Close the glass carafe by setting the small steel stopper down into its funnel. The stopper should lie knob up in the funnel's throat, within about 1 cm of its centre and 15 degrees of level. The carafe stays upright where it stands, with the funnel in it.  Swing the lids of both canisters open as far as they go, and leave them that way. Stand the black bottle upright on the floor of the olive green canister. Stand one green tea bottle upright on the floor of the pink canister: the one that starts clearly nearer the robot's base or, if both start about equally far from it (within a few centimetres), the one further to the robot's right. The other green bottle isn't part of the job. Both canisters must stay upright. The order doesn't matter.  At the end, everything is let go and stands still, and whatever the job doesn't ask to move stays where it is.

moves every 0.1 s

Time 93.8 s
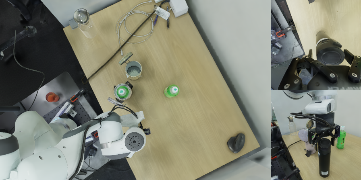C586 R503797216500600500598500522083e409661204

R500499500500500500460
R500499500500500500460
R500499500500500500460
R500500500500500500460
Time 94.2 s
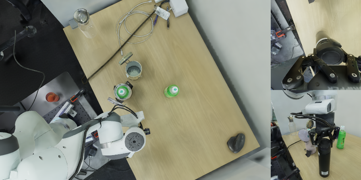C586 R503797216500600500598500522065e409661203

R500500500500500500460
R500500500500500500460
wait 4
R500482500500499500490
R500463500
R500441501500494500490
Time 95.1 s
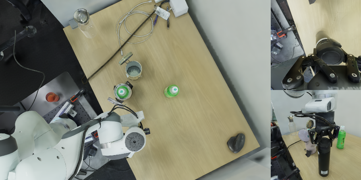C586 R503794217499600501597500523065e406661202

R502422501500489500490
R503411503499486499490
R503409504499485498490
R504413513498485498490
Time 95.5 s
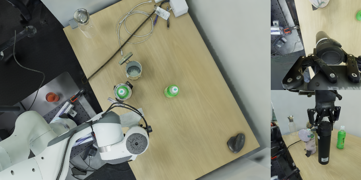C586 R504776220499600502594500533065e396663195

R506419521498484498490
R508438531497486499490
R510454539498487500490
R511467543498489501490
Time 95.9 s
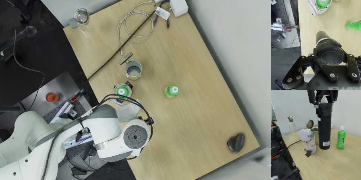C586 R506756230502600503588497548065e392664192

R509479530497492502490
R510487531497493502490
R511491534497492502490
R512493541497491502490
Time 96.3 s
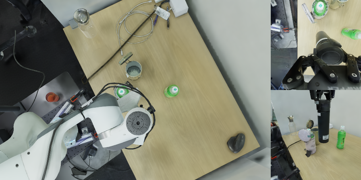C586 R507753240501600503583498555065e396663195

R511493533497493501490
R510493536497493501490
R509493539497493501490
R508493545498492500490
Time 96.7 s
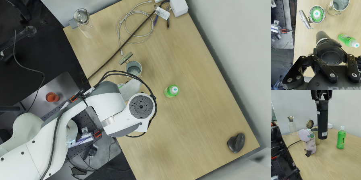C586 R508753251500600502579499561065e401661200

R507493536498493500490
R506494538498493500490
R505494540498492500490
R503494546499491500490
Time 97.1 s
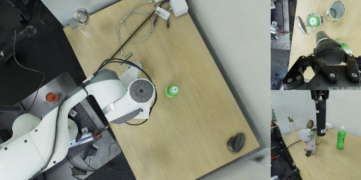C586 R508753262500600501574500567065e405660204

R504494538499493499490
R502495540499493499490
R501495542499492499490
R500495547499491499490
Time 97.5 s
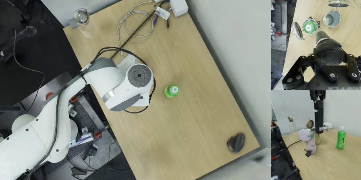C586 R507752273500600501569499573065e408660208

R501495538499493499490
R500496540499493499490
R499496541499492500490
R498496543499492500490
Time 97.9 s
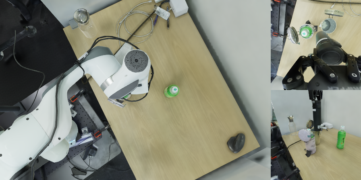C586 R505752284500600501563499578065e410660213

R499496539499493500490
R499496535499495500490
R500496529499496500490
R500496525499497500490
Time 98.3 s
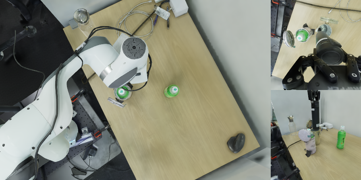C586 R503752293500600501559499581065e412660217

R500496522499497499490
R500496519
R500496518
R500496517499498500490
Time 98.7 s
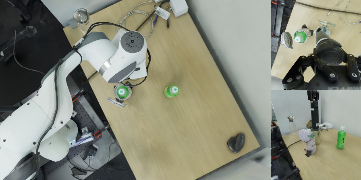C586 R502752297500600501557499582065e413660219

R500496517
R500496517
R500496514
R501496511
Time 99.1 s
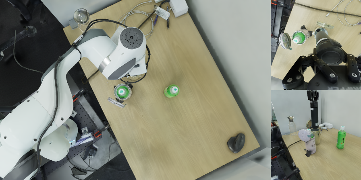C586 R502752300500600501556499583065e414660220

R501496508
R501496507
R501496506
R500496506
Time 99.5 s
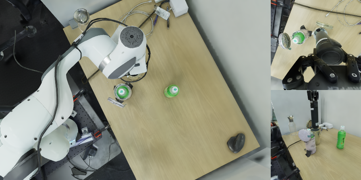C586 R502752300500600501555499583065e414660221

R500497505
R500498503
hold
hold
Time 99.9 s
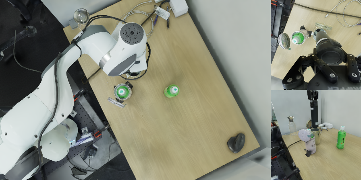C586 R502751302500600500555500584065e414660222

R500500498
R500500498
hold
hold
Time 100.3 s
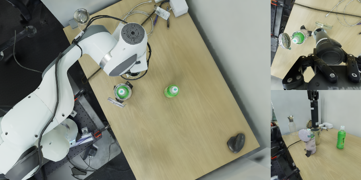C586 R503751302500600500555500583065e415660223

hold
hold
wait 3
R497508498
R496516497
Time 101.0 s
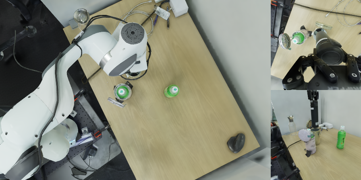C586 R502752301500600500556501583065e415660223

R496531497
R497544498
R500541500
R501545500
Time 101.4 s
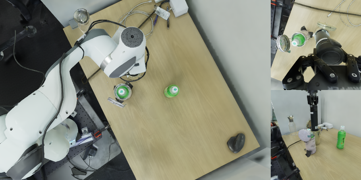C586 R501761301499600499556502583065e416661224

R501546501
R501550501
R501539501
R501540501
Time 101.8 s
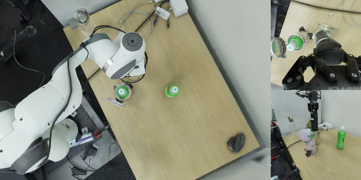C586 R501772301499600499557502582065e418661228

R502541501
R501541501502498498490
R501540500502498499490
R501536500501497499490
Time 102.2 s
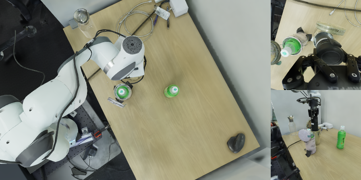C586 R501784301499600499558502582065e421663233

R501530500502497499490
R502524500502497499490
R502517499502496499490
R502514499502496499490
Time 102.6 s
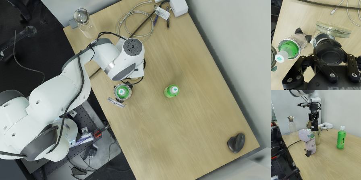C586 R501791301499600499558502581065e423664236

R501512499502496499490
R501512499502496499490
R500513499502496499490
R501513499502496498490
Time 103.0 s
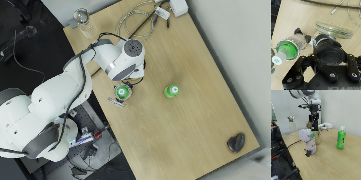C586 R501794301499600499558502581065e424665237

R501512499501496498490
R501509498501496499490
R500506498501496499490
R501504499502496499490
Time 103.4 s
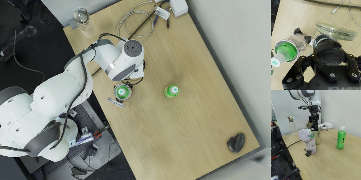C586 R501796301499600498558502581065e425665238

R501503499502496499490
R501502499502496499490
R501502499502496499490
R500502499501497499490
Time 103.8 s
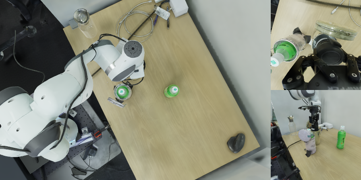C586 R501796301499600499556501583065e425665238

R500502498
R499501499
R499501499
R498501499
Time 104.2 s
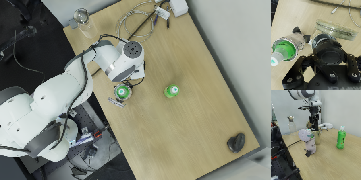C586 R502796301500600500555500583065e425665238

R498501498
R498501499
R499501499
hold
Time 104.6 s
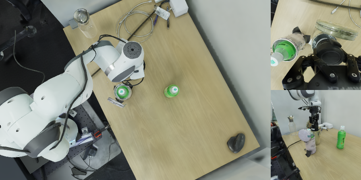C586 R502796301500600500555500583065e425665238

hold
R499501499500500500516
R499501499500500500516
R499501499500500500516
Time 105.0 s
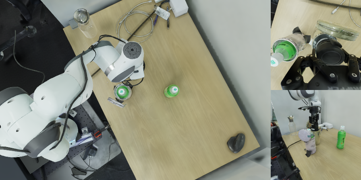C586 R501797301500600500555500583075e424665238

R500500500500500500510
R501498501
R502498502
R502498501
R502498501
R501498501
R501498501
R501498501
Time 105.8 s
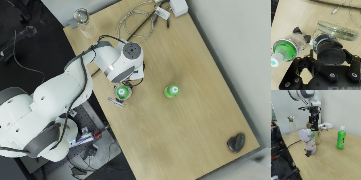C586 R501797301500600500555500583080e424665238

R501485501
R501471500
R500455500
R499443497
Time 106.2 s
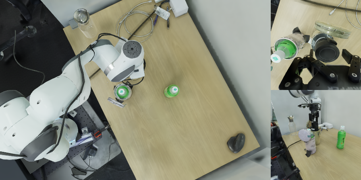C586 R502789302500600502555498584080e422664235

R499440496
R499441494
R499461493497502500500
R499479493497502500500
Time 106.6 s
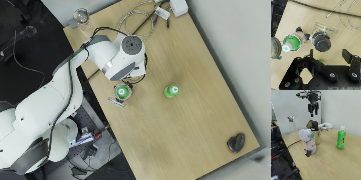C586 R501773302500600504553497584080e418661227

R499495494496503500500
R500502494496503500500
R500504495496503500500
R500504495496503500500
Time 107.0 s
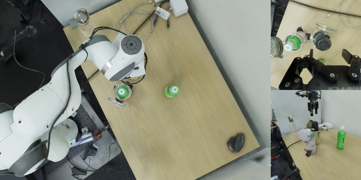C586 R501772301500600503554498584080e417661226

R501504497497502500500
R501503499
R501502500
hold
